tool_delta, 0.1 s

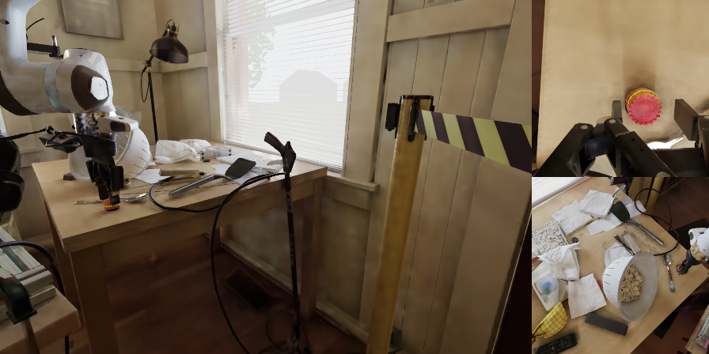R -401 253 677, -1 100 1, -80 -1 60, 55. Camera 283, 0 28 96, 100 0 0

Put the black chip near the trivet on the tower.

R487497475501499500499
